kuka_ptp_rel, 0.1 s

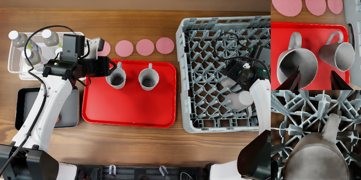R joints -17 105 75 -37 9 17, 398 -395 106, 32 -24 -92, -59 -81 0, 87. L joints -6 100 81 -45 29 -12, 402 118 186, 33 -52 -78, -10 -85 52, 37. Camera 145 5 880, 23 2 -97, 2 -100 -2

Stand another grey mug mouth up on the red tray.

R: PTP_REL {A1 0.07, A2 0.08, A3 0.09, A4 -0.01, A5 0.13, A6 0.04}
R: GRIP(48.1)
L: PTP_REL {A1 0.32, A2 -1.31, A3 -5.45, A4 9.69, A5 5.31, A6 -7.26}
L: GRIP(38.0)
